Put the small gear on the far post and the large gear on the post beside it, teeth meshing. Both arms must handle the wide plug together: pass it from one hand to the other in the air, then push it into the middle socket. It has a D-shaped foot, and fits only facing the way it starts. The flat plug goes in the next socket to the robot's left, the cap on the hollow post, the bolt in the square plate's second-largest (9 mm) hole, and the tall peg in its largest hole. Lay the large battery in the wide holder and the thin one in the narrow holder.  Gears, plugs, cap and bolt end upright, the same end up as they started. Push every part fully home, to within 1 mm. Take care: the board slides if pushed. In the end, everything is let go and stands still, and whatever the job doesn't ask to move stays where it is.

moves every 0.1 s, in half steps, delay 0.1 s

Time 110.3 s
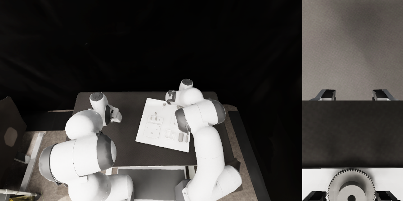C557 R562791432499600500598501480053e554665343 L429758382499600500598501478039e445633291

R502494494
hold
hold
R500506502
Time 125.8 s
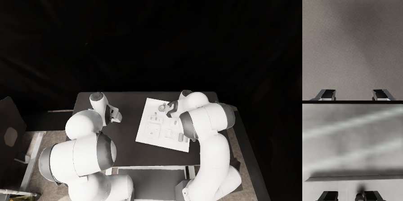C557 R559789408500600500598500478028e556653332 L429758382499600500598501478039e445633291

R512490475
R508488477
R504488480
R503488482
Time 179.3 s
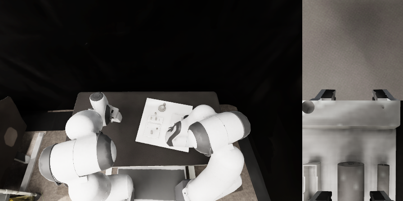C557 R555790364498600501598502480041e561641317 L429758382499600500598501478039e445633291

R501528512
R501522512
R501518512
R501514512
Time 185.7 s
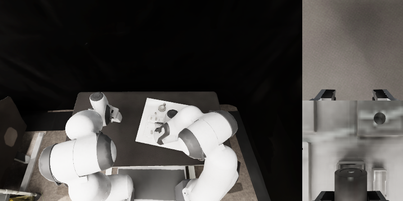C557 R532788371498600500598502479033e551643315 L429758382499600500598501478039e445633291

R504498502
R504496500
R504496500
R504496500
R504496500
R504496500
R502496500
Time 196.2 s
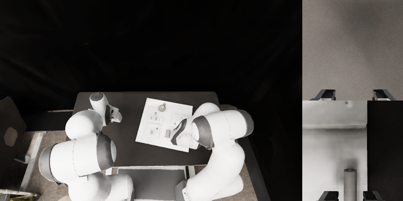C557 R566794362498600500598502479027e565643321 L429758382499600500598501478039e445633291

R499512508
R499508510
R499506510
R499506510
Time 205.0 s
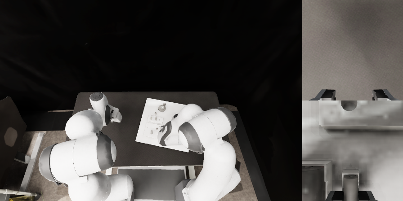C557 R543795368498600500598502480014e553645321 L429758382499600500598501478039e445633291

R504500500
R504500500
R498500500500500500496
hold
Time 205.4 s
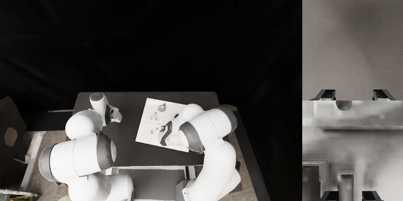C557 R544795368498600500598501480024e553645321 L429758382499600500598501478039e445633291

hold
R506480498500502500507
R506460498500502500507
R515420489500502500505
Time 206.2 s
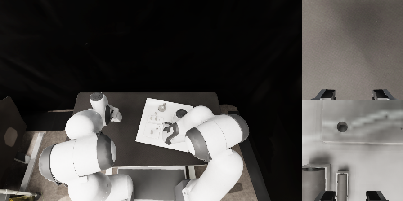C557 R547782370501600501598499482044e560639309 L429758382499600500598501478039e445633291

R530370429498506506506
R519410440498504506500
R512446453500504504500
R507476463
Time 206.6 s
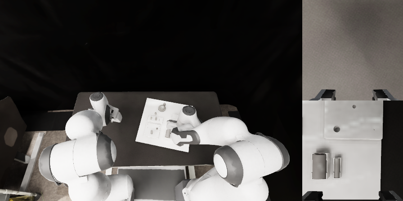C557 R551765365499600501598501481061e577632289 L429758382499600500598501478039e445633291

R506494471
R506500475
R506500479
R505498484
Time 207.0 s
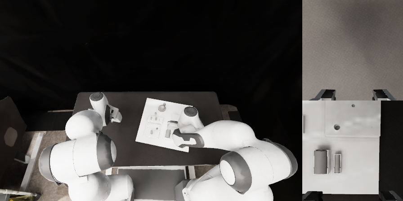C557 R552764362498600501598502481061e580632285 L429758382499600500598501478039e445633291

R503496490
R502496494
R500496498
hold
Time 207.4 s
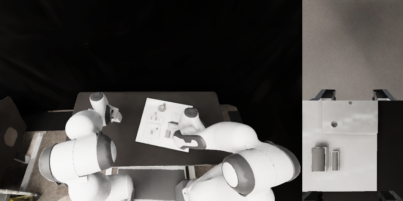C557 R552763360499600500598501480061e581632283 L429758382499600500598501478039e445633291

hold
hold
hold
hold
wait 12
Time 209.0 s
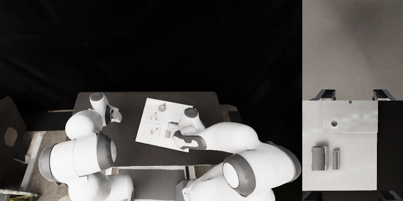C557 R552763360499600500598501480061e581632283 L429758382499600500598501478039e445633291

hold
hold
hold
hold
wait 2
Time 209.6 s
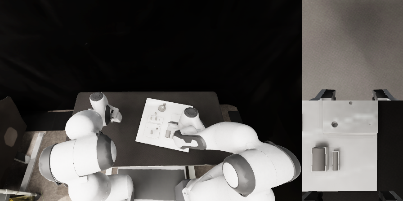C557 R552763361499600500598501480061e581632283 L429758382499600500598501478039e445633291

hold
hold
hold
hold
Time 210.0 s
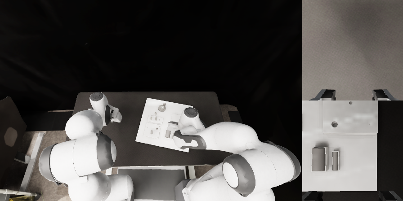C557 R552763361499600500598501480061e581632283 L429758382499600500598501478039e445633291

done
